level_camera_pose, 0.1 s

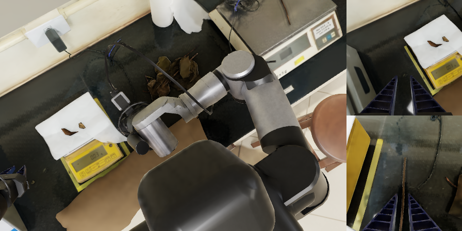R -147 1002 263, -40 82 42, 73 1 68, 22. L -424 839 69, -4 79 61, 100 0 8, 27. Camera 1014, 0 97 25, 100 0 0
R463751316460582542573501568022 L394710267496579561600500508027

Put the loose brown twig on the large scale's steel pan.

R463752316460582541573501569022 L394710267496579562600500508027
